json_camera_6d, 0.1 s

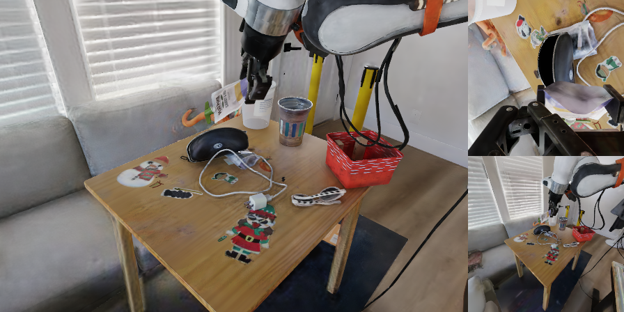R 28 -143 645, -16 47 87, 15 88 -45, 63. Camera 445, 1 -85 -52
{"arm": {"position": [0.028, -0.143, 0.645], "rotation": [0.975, -0.053, 0.214, 0.147, 0.879, -0.453], "gripper": 0.063}}

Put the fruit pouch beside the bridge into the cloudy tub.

{"arm": {"position": [0.034, -0.184, 0.681], "rotation": [0.934, -0.264, 0.242, 0.344, 0.851, -0.397], "gripper": 0.023}}
